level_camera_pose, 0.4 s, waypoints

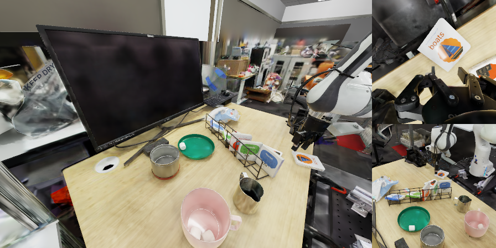R 546 407 472, -7 100 1, -97 -7 -24, 58. Camera 444, 1 51 86, 100 -1 0
R637602368493600501403493476058

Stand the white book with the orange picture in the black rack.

R649594359451587506413451499057
